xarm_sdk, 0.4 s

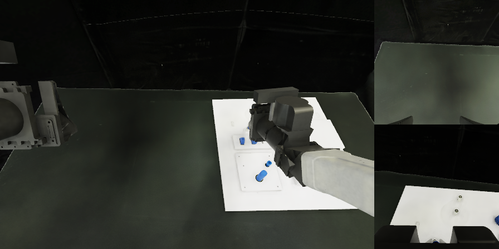R 455 -203 55, 86 9 -51, 10 -99 0, 10. L 330 253 234, 75 0 -67, 1 -100 1, 73. Camera 136 -12 539, 56 1 -83, 0 -100 -2
right.set_servo_cartesian([455.3, -203.3, 54.6, 179.5, -59.3, 6.3])
right.set_gripper_position(116)
left.set_servo_cartesian([330.3, 252.9, 234.0, 179.2, -48.2, 1.0])
left.set_gripper_position(835)

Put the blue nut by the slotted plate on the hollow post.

right.set_servo_cartesian([458.0, -200.4, 51.1, 179.5, -59.1, 6.8])
right.set_gripper_position(0)
left.set_servo_cartesian([330.3, 253.0, 233.8, 179.3, -48.1, 1.0])
